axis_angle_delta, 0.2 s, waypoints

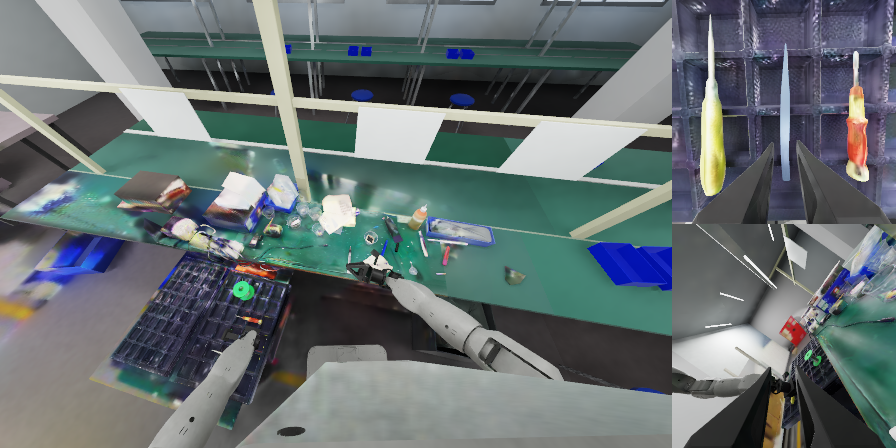R 451 6 133, 25 94 23, 57 5 -82, 28. L 208 476 -123, 10 40 -91, 97 -25 0, 28. Base. Camera 157 62 896, 56 0 -83, -2 -100 -1

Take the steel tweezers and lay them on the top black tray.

right position: 0.0 0.0 0.0; gripper: 2.9
left position: 0.3 -0.3 1.2; rotation: -0.64 -0.38 -0.67 0.2; gripper: 2.9
base: 0.0 0.0 0.0
